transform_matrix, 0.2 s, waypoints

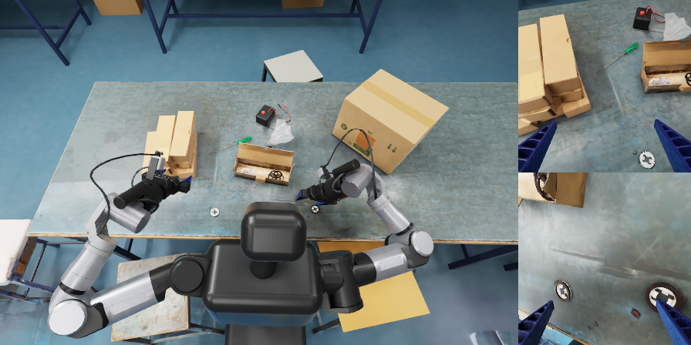R 326 -182 67, 16 48 -86, 2 -87 -49, 103. L 345 314 264, 79 -23 -57, -27 -96 2, 103. Camera -123 -6 1112, 49 2 -87, 2 -100 -2
right matrix: 0.987 0.019 0.160 0.326 -0.062 -0.873 0.483 -0.182 0.149 -0.487 -0.861 0.067; gripper: 0.103
left matrix: 0.551 -0.267 0.791 0.345 -0.136 -0.964 -0.230 0.314 0.823 0.020 -0.567 0.264; gripper: 0.103

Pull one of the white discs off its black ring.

right matrix: 0.996 0.040 0.085 0.319 0.003 -0.917 0.400 -0.176 0.094 -0.398 -0.913 0.054
